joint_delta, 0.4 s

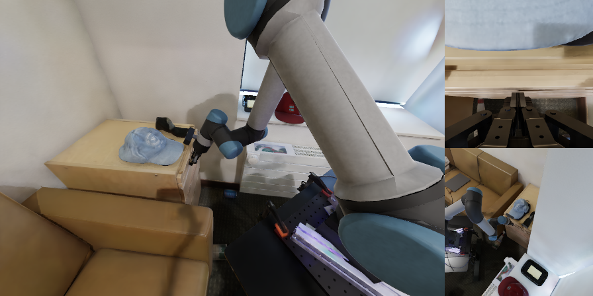R joints -180 -35 113 -184 -70 -50, 590 217 -44, 26 34 -91, 80 -60 0, 1. Camera 73 411 500, 62 -45 -64, -55 -83 5

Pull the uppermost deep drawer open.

R495511544444509511515
